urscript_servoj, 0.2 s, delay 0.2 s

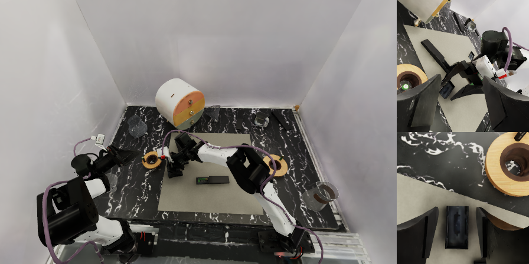R joints 47 137 100 -12 -46 -41, 303 176 33, -22 82 -53, 96 27 1, 56. L joints 30 88 26 63 74 -49, 320 296 186, 73 -68 1, -47 -49 74, 61. Camera -81 8 817, 62 2 -78, -1 -100 -3
servoj([0.8253, 2.3915, 1.7426, -0.2180, -0.8072, -0.7080]) # right
rq_move(94) # right
servoj([0.5322, 1.5305, 0.4473, 1.1073, 1.2895, -0.8590]) # left
rq_move(80) # left

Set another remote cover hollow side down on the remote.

servoj([0.8242, 2.3909, 1.7480, -0.2709, -0.7773, -0.7365]) # right
rq_move(105) # right
servoj([0.5323, 1.5294, 0.4473, 1.1072, 1.2895, -0.8590]) # left
rq_move(82) # left
